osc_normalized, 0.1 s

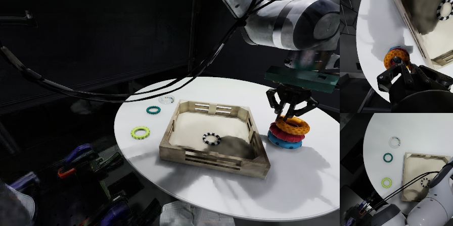R 725 -244 76, 1 0 -100, -3 100 0, 15. Camera 169 -328 361, 57 64 -52, 75 -66 0

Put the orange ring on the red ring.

[0.002, 0.000, 0.000, 0.000, 0.000, 0.000, 1.00]
